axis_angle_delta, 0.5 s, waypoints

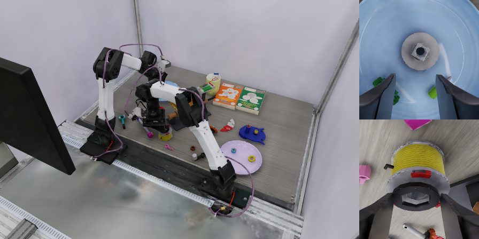R 168 87 70, 0 0 -100, 89 46 0, 50. L 464 263 72, 63 -32 -71, -45 -89 0, 40. Camera -623 -412 1006, 65 33 -69, 45 -89 0

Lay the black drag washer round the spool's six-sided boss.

right position: 0.3 -0.2 -0.1; rotation: -0.57 0.21 -0.79 0.6; gripper: 0.7
left position: 0.0 0.1 0.0; rotation: 0.42 0.77 -0.49 0.1; gripper: 3.8
